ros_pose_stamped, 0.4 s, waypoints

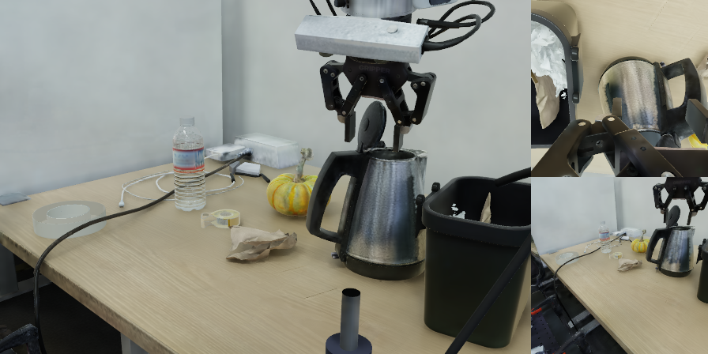R 522 -235 226, 22 13 -97, -24 97 7, 62. Camera -87 -608 384, 70 65 -29, 68 -73 0
pose: {position: {x: 0.5219, y: -0.2350, z: 0.2255}, orientation: {x: -0.114, y: 0.985, z: 0.050, w: 0.120}}
gripper: {position: 0.0616}

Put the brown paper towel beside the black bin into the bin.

pose: {position: {x: 0.4978, y: -0.1246, z: 0.2245}, orientation: {x: 0.071, y: 0.994, z: 0.027, w: 0.072}}
gripper: {position: 0.0691}
